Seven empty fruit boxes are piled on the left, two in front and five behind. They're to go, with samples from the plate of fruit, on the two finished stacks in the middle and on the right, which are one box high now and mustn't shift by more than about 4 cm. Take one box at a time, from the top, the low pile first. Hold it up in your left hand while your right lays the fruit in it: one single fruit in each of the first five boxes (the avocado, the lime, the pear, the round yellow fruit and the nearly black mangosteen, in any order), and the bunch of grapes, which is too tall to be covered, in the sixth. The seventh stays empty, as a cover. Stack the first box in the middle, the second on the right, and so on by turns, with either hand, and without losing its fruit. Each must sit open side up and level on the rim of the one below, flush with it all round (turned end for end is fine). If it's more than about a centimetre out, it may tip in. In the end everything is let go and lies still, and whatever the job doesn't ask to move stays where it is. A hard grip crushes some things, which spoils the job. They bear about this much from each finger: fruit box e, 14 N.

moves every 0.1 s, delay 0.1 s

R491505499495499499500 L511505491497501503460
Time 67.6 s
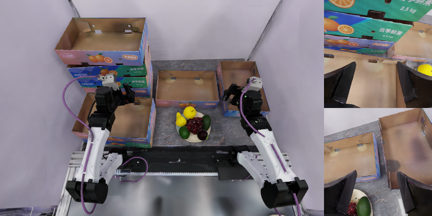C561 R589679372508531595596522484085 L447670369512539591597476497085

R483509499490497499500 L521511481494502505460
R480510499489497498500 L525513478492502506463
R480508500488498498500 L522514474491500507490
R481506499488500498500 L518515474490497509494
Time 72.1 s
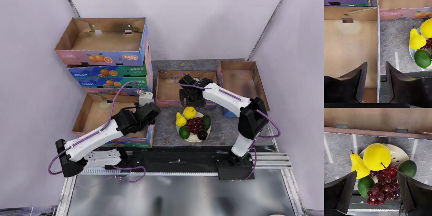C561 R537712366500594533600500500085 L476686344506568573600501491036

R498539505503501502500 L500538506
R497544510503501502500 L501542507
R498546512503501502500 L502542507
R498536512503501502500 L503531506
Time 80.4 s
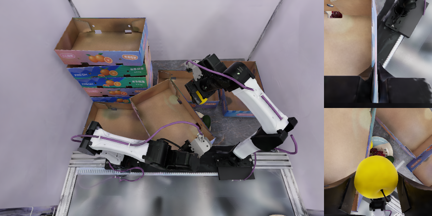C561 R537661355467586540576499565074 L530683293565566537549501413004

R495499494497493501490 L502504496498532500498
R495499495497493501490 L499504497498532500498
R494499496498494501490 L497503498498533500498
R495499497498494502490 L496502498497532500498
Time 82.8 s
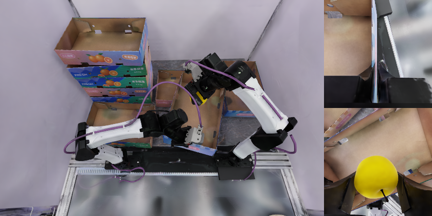C561 R536660353463586535570501572074 L525684302570568479472498404004

L500498499
L500498500
L500498501
hold
L500498501
L500498501
L500498501
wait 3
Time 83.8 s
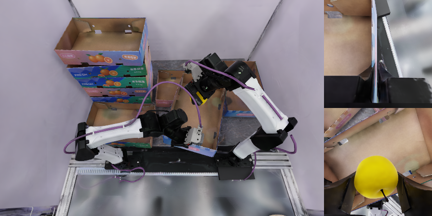C561 R536660353463586535570501572074 L525684301570568477471498404004

hold
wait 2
R501516501497500498490
R502531503495500496490
R503537503495500496490
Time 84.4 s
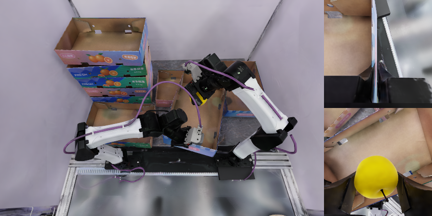C561 R536663353465587533570501571074 L525683301570567477471498404004

R502536505496500497490
R501533506498499499490
R500533507498498500490
R500536507498498499490
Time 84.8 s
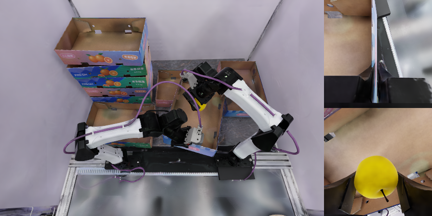C561 R538676353471592526571502570074 L525683301570567478472498404004

R499537507498498499490
R498530506499498500490
R497522506
R497516506
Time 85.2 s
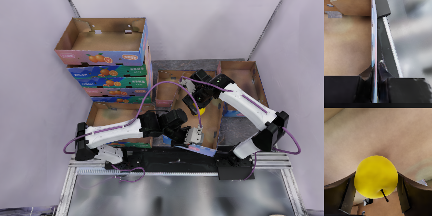C561 R539690354475595521571503571074 L525683302570568478472498404004

R497512505501498502490
R498509503
R500504502 L502499501
R501502502 L503498501
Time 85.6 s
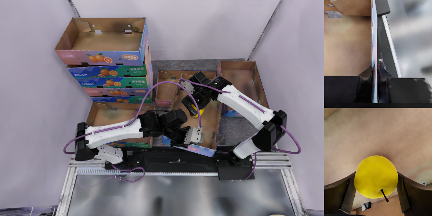C561 R538694355473594521570504571074 L524684301569569478473496404004

R502500501501500500514 L504498500501501497498
R503499501501500500511 L504497500501501497498
R503483501501500500510 L504497500501501497498
R503466500 L502499500
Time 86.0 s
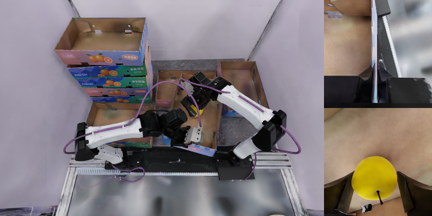C561 R538695355473594521570504571084 L525683302570568478473497404004

R503445502
R504433503501499500500 L498502498
R511445512500495501462 L497503498
R520461519499490502462 L497503498
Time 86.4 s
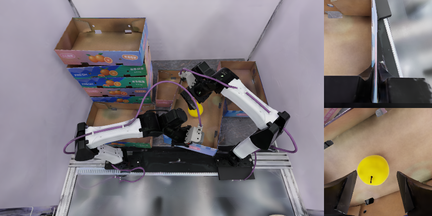C561 R536677359468591527570503572078 L526683302572566478472499404004

R525480526499487504473 L497504498
R521488530501483506500 L498504498
R514491529502481508500 L498504498
R509492531504480510500 L498504498
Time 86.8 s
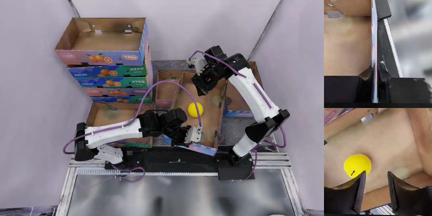C561 R543670368464589528567504574046 L526682302572566479472499404004

R507493535505480512500 L498504499
R507495537506480513500 L498504499
R502495526505483510500 L498504499
R501496526506483511500 L498504499
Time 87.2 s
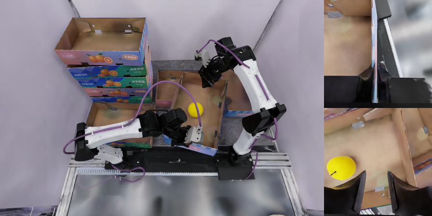C561 R549669382452584525555506583046 L526682302572566478472499404004

R501496528507482512500 L498504499
R503495533507482514500 L498503499
R506499537507483514500 L499503499
R505503534506481515500
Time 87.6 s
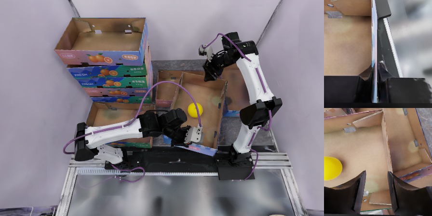C561 R552669393442577525544505590046 L526683302571567478472498404004

R497511519504484512500
R492519508503487510500
R488526497501491507500
R487523497503493506500
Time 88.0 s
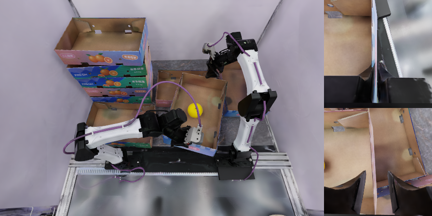C561 R554678401434573518534507594046 L525683302571567478472498404004

R488512500506495505500
R488498501508496505500
R488494501508496505500
R488495499506496505500
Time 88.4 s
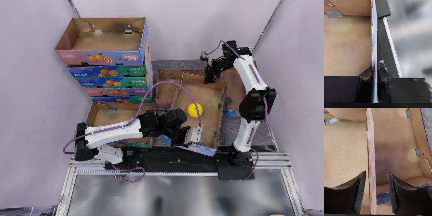C561 R553687401433573516533509594046 L525683302571567478472498404004

R488498497505496505500
R488498496504496505500
R488497495503496505500
R487494496504496505500
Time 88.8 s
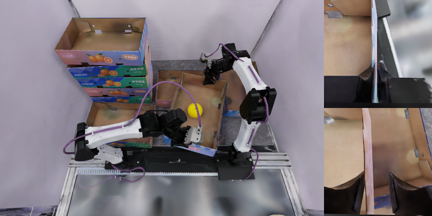C561 R553691402433572518533507594046 L525683302571567478472498404004

R487494495503496504500
R487494494503497504500
R488491494502497504500
R489490493502497504500
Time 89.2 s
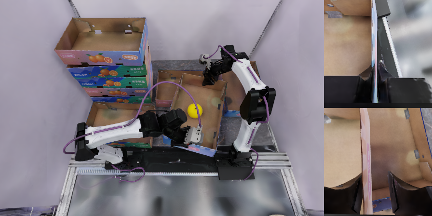C561 R552693402432571519532506595046 L525684301570567477472497404004

R490488494502497504500 L501498501
R490488493501497504500 L501498501
R490488492501497504500 L501498501
R490488492501497504500 L501498501
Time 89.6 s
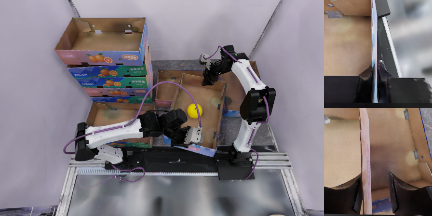C561 R552694403432571519532505595046 L525684301570567477472497404004

R491489493501497504500
R493491493500498503500
R494495493498498502500
R496499493498499501500
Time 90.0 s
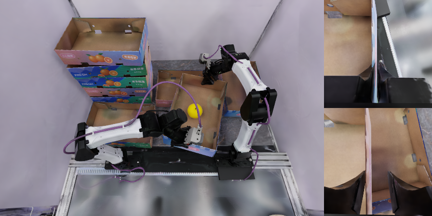C561 R550690402430569520530503595046 L525684301570567477472497404004

R501502497
R504503501
R504503502
R504502502 L501498501
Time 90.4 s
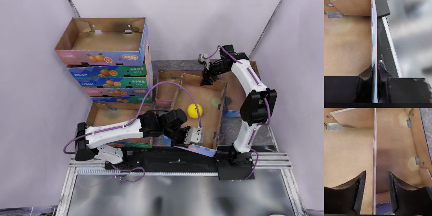C561 R549690400429568518528505596046 L525684301570567477472497404004

R504502502
R504502502
R503502502
R502502502
R502502502
R502502502
R502502502500500499460
R502502501500500499460
R501502501500500500468
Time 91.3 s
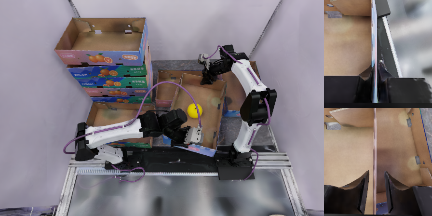C561 R549690400429568517528505596018 L525684302570567478472497404004

R501502503
R501501503 L500494499500501500540
R501501503 L500490499500501500540
R501501503 L499476499500501500536
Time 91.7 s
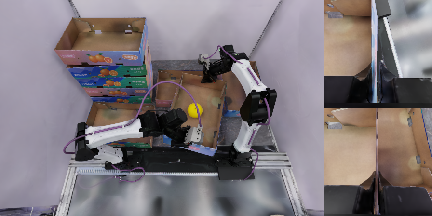C561 R549690400430569517529505596004 L526682302571567478472498404025

L497468498499501502506
L493470497499501505500
L487472495498500507500
R500501500499500501497 L480477493497500510500
